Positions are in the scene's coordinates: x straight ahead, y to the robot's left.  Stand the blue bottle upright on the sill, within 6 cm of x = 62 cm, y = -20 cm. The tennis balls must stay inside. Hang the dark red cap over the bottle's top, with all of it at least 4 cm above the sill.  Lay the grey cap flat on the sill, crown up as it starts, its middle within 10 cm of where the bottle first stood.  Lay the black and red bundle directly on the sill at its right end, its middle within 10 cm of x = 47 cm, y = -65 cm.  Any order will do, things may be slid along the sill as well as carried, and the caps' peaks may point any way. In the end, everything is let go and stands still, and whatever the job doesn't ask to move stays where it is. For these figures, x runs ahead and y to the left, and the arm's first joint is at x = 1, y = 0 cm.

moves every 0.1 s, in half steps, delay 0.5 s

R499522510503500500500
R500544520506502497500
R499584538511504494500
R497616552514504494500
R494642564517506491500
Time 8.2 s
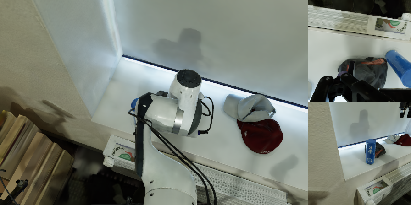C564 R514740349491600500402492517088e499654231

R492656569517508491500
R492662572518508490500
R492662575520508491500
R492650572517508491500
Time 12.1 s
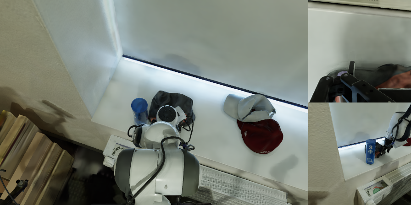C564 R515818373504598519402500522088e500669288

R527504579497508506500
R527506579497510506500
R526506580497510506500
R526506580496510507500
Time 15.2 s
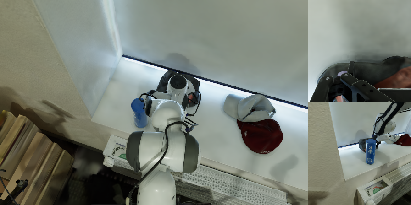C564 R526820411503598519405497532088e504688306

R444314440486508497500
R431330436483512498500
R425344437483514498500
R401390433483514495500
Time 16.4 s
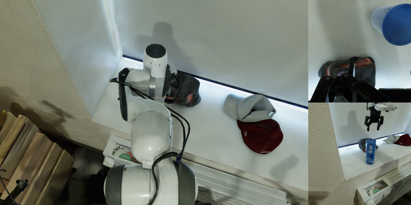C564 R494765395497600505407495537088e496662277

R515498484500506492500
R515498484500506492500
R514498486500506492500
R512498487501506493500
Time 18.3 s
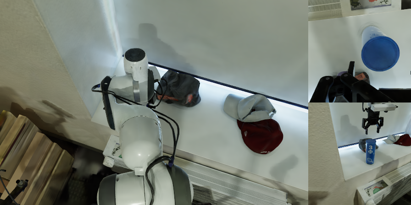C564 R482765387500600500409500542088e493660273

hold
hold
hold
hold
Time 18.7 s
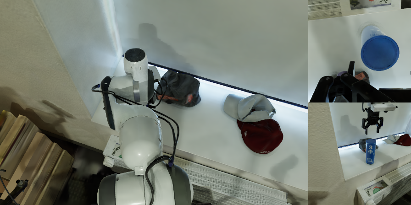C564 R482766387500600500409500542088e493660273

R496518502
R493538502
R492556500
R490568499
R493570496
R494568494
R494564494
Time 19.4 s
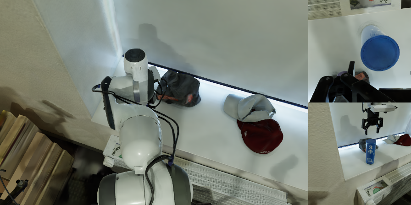C564 R482767387500600500409500542088e493661274

R496562493
R496558493
R496554493
R493536493
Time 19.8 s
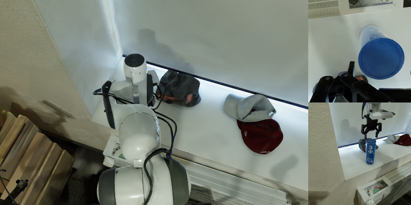C564 R482776388500600500409500541088e492663278

R493520493
R493506493
R493498493
R493498493
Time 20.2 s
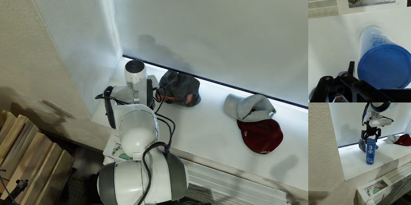C564 R482785388501600500409501541088e491665281

R493498493
R494498492
R496496493
R497496494
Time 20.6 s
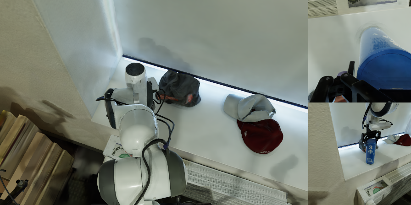C564 R482789388501600500409501541088e491666283

R498494496
R500496497
hold
hold
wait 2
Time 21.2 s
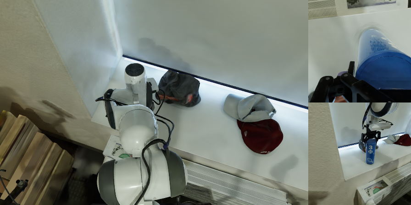C564 R481789388500600500409500541088e491666283

hold
R501502501500500500460
R501500501500500500460
R501500501500500500460
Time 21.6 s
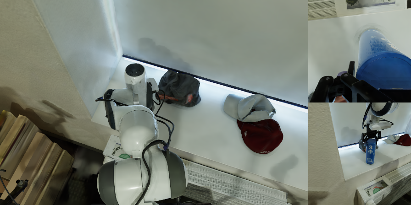C564 R481788387500600500409500542088e491665282

R501502501499500499460
R501502501499500499460
R500502500499500499460
hold
hold
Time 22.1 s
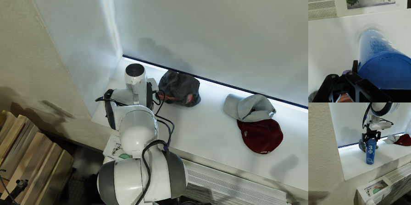C564 R481788387500600500409500542078e491665282

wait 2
R503478500
R504456501
R537440499499506499490
R568426496500514500490
R612424493500522500490
R641428489500526500490
R657444484500530500490
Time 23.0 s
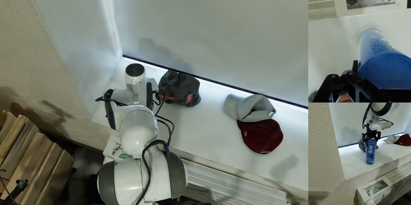C564 R481788387500600500409500542078e491665282

R657460481500530500490
R652476480500530500490
R647488480499530501490
R642500481500528503490
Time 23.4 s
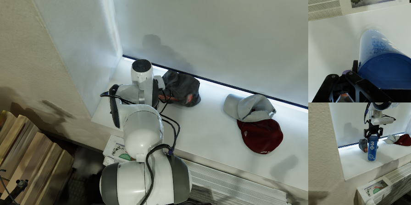C564 R490781387500600500412500548078e494664280

R640510484500528503490
R617522490500524503490
R595532499500518503490
R561538511503510503490
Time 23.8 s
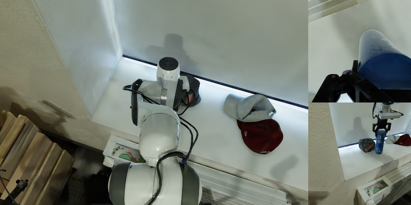C564 R515777386502600500422501562078e499662277

R537542519504504501490
R520544522
R512544520
R509528520
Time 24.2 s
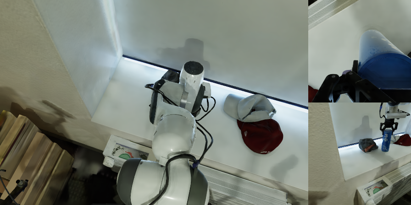C564 R534778382501600499431502573078e503663278

R507512518504496501490
R507504513
R507504513
R506504511
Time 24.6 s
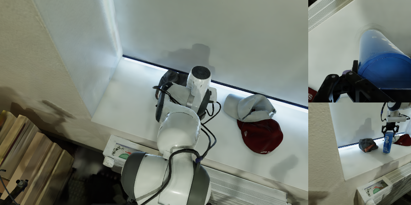C564 R542786381501600498436502577078e505665282

R506504511
R507504510
R506504508
R504504507
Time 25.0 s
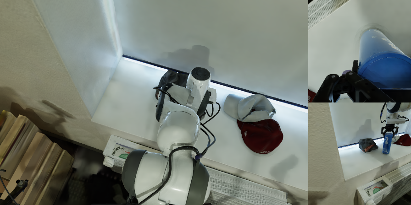C564 R542788381501600498437502577078e505666283

R502504504
R500504503
hold
hold
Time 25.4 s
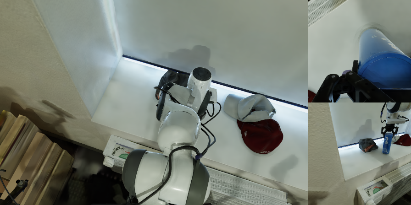C564 R543788382500600499436501576078e505666284

hold
R499502499500500500514
R499502499500500500511
R499502499500500500511
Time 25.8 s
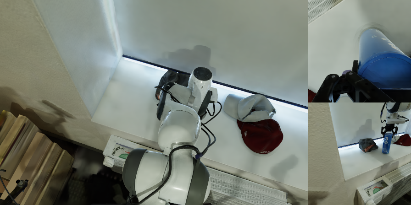C564 R543788383500600500435500576078e505667284

R499502499500500500505
R499494499
R499488499
R499488499
R497488497
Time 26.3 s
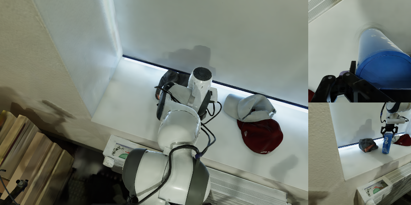C564 R543789383500600500435500576086e505667284

R497490494
R496492493
R496494493
R497472492
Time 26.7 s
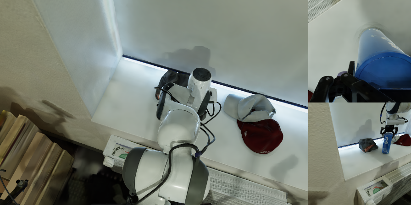C564 R543790383501600500435501576088e505667285

R496450490
R497422492
R498400493
R515398495497504497500
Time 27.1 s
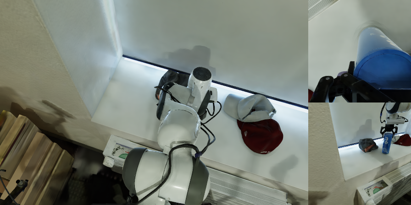C564 R543789384501600501435500576088e505667285

R535404498497508494500
R586440502497518489500
R629474507498526484500
R664504511497534480500
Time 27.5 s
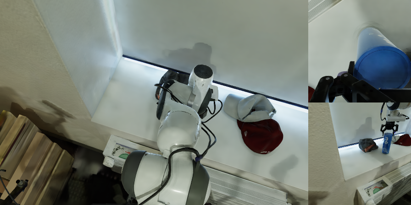C564 R543783384500600501435499576088e505665282

R684520516497538480500
R693528524497542477500
R696530533498542476500
R693536538499542475500
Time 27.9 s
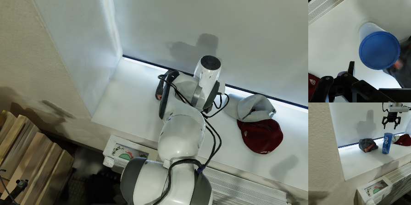C564 R545769384499600503437497577088e505662277

R693540541501542476500
R693548541501542476500
R693556541504542476500
R692568543505542477500
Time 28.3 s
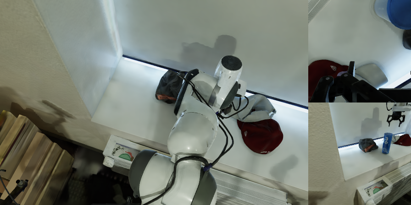C564 R571768383507600503453500588088e510666282

R689578543507542479500
R676584542508540480500
R664586540510536481500
R632576538508530483500
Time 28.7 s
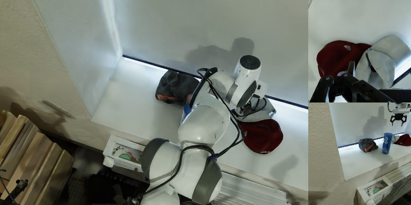C564 R594770385515599502468503595088e515673290

R607566533507524487500
R570546528505516491500
R546530522506512494500
R529518514504508496500
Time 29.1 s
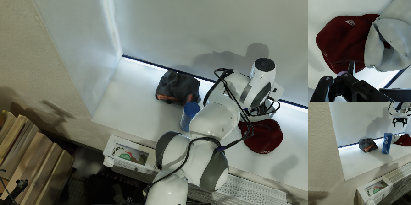C564 R622779388525597500490503599088e525689301

R520512508503508497500
R518510504501506499500
R518514501501506499500
R516516498
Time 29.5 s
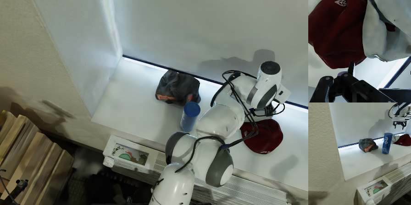C564 R634786391531595500499501600088e532701305

R511516497
R506510500
hold
R497496503
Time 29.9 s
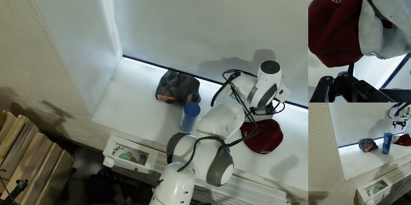C564 R635786393532595501500499600088e533703306

R493494502
R494496500
R494498497
R496498496
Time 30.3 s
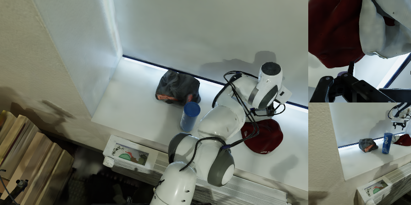C564 R638789392533595500502499600088e535706306

R497498494
R498498496
R498498496
R497496497
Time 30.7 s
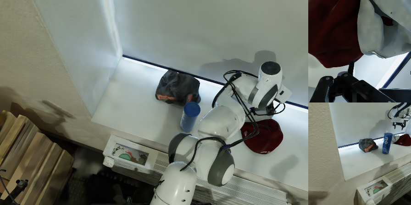C564 R638788393533595500502499600088e535706307

R497496497
R497496497
R497498497
R498500496
R498502496
R498502496
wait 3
